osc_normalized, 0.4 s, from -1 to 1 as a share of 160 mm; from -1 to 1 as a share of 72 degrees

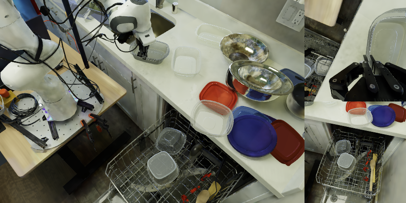R 469 -155 60, 13 7 -99, 91 39 15, 10. Camera -112 -733 812, 42 38 -82, 67 -74 0

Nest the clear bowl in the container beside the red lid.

[0.026, -0.037, 0.394, 0.000, 0.003, -0.050, 1.00]
